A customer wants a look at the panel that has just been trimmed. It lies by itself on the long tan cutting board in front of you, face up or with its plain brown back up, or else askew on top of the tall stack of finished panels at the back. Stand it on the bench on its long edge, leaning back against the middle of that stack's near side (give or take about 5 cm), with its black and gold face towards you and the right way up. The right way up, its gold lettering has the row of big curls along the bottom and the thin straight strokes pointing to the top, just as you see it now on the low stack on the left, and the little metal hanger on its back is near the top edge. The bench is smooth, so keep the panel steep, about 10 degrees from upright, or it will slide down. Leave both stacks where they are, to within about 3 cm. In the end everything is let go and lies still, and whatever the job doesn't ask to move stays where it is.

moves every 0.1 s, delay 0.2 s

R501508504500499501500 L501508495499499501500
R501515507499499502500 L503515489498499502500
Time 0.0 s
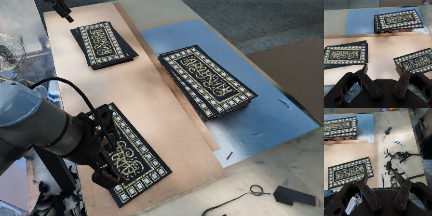C547 R474636329543589517537500407088 L399633518544588517535500406087

R502529513498497505500 L505528480497498504500
R503536517498497506500 L506535475497497505500
R505550523497495508500 L508549466495496506500
R505556526497495509500 L510556461494495507500
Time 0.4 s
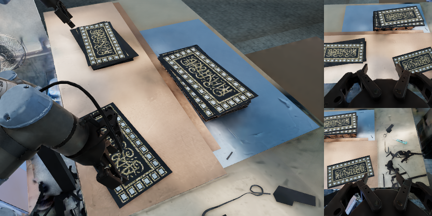C547 R474647334537592517540501408088 L401644510539591515538498408087

R505562529496494510500 L511562457493495508500
R505561529497494510500 L511562457494495508500
R505562529497494510500 L511563457494495508500
R505562528497494510500 L511562457494495508500
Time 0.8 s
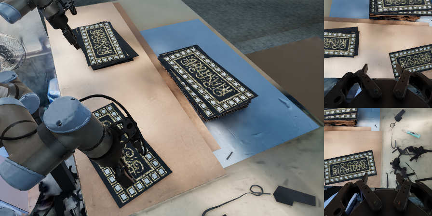C547 R476669345524596515546502411088 L404666494529595509544495411087

R505561528496494509500 L511561458493495508500
R505559527496494509500 L510560459494495508500
R504557526497495509500 L510558461494495508500
R504556524497495509500 L509557462494495508500
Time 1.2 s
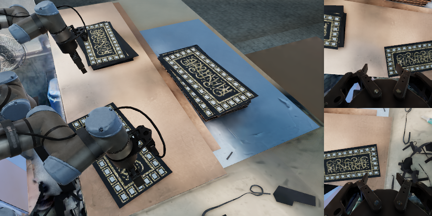C547 R478689354513598512552504415088 L408686481521598504550493414087

R504553522498495508500 L509554465494496507500
R504550521498495507500 L508553467495496506500
R503547519498496506500 L507550470496497505500
R503545517497497506500 L506548472496497505500
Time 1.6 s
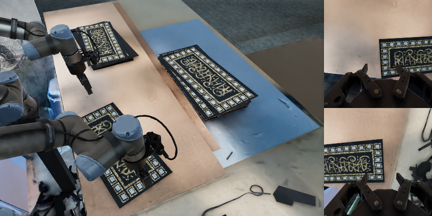C547 R480708362502600510556507418088 L411706468511599498555492417087

R503541513498497504500 L505544477497497505500
R502538511499498503500 L505543482497498504500
R500532505 L502536490
R500528502 L501531496
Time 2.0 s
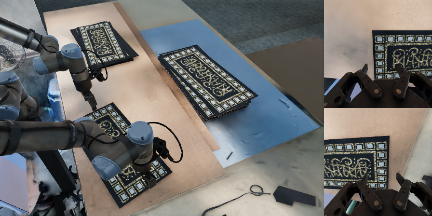C547 R481724367496600507559508420088 L413723459506600494559492420087

R500520500 L500521499
R500516500 L500517500
R500508499 L500508500
R500504499 L500504500
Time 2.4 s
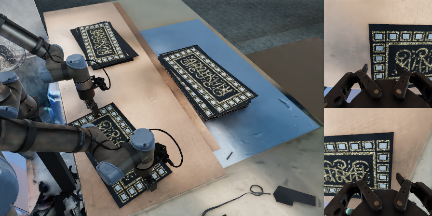C547 R481732368495600507559509420088 L414732458505600493559491420087

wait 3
R500502500 L500501500
R499502501 L500502500
R499503501 L500503500
R499502501 L500503499
